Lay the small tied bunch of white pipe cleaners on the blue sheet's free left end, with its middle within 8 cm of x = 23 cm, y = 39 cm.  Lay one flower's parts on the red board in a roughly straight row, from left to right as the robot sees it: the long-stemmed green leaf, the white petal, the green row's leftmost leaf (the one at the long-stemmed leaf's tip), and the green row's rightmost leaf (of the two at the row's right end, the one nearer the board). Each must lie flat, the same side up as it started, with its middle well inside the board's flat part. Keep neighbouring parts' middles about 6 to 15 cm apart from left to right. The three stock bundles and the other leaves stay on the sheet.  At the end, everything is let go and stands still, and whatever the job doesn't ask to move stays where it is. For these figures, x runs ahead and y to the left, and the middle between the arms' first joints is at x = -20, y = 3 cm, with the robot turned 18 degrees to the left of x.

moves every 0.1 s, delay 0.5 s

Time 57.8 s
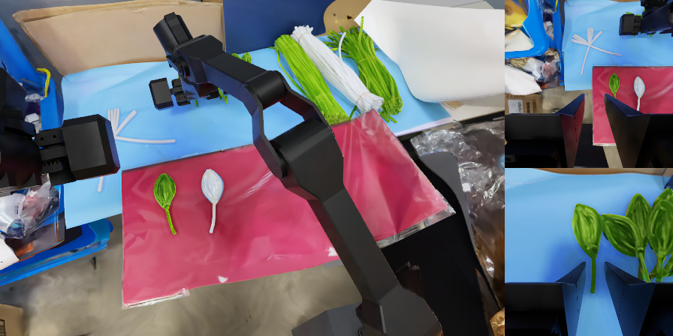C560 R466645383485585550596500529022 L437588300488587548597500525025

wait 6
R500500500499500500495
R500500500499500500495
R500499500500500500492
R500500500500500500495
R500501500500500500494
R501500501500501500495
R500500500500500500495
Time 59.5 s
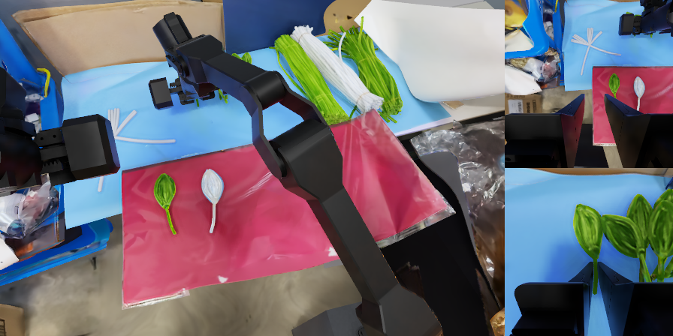C560 R466645383484585550596500530003 L437588300488587548597500525025

R497494492
R498484488
R498477486
R499472490
R501474492
R501484496
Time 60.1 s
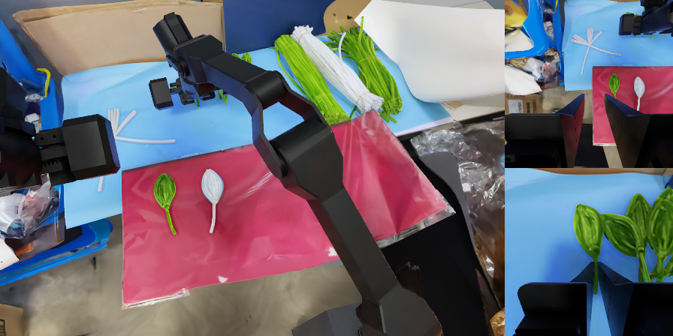C560 R466645382485585550596500529002 L437588300488587548597500525025

R500493498
hold
hold
hold
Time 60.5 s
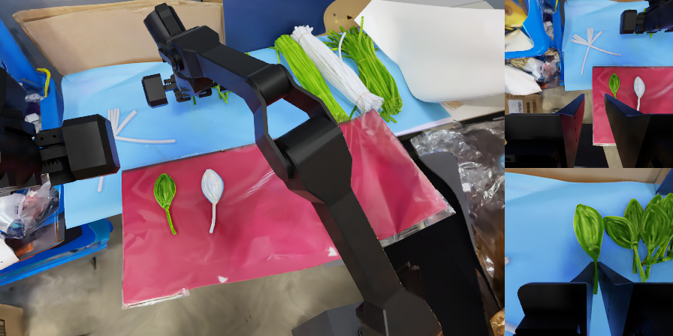C560 R466636378485585550595500530002 L437588300488587548597500525025

hold
R504499491500501500500
R510499481500502500500
R519500463499504500500
R526500451498504499500
R529501443498505499500
R530500443498505499500
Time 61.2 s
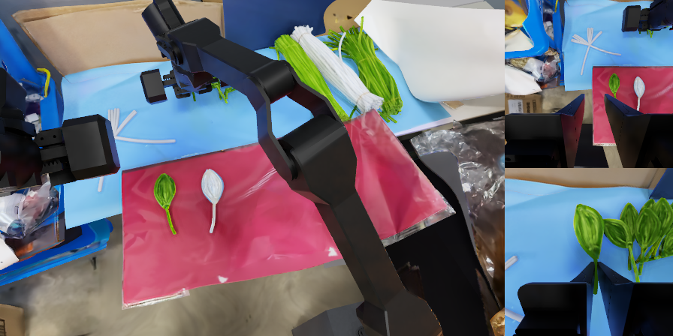C560 R466634377485585550596500529002 L437588300488587548597500525025

R530499443499505499500
R530500443499505499500
R529500443499505499500
R529500443498505500500
